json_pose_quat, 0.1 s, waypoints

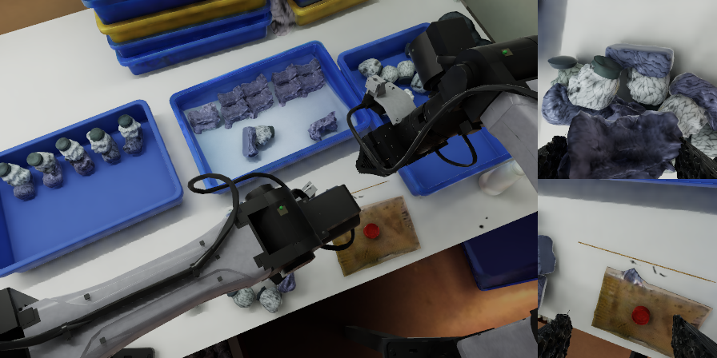R 326 -180 177, 0 32 -95, 47 -84 -28, 64. L 204 9 124, 19 11 -98, -73 -64 -22, 66. Camera 103 2 702, 35 -1 -94, -2 -100 0
{"right": {"position": [0.326, -0.180, 0.177], "rotation": [0.155, -0.957, -0.241, -0.041], "gripper": 0.064}, "left": {"position": [0.204, 0.009, 0.124], "rotation": [0.091, -0.904, 0.413, -0.065], "gripper": 0.066}}

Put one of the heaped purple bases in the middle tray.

{"right": {"rotation": [0.149, -0.959, -0.238, -0.040], "gripper": 0.063}, "left": {"position": [0.204, 0.009, 0.144], "rotation": [0.091, -0.905, 0.412, -0.064], "gripper": 0.059}}
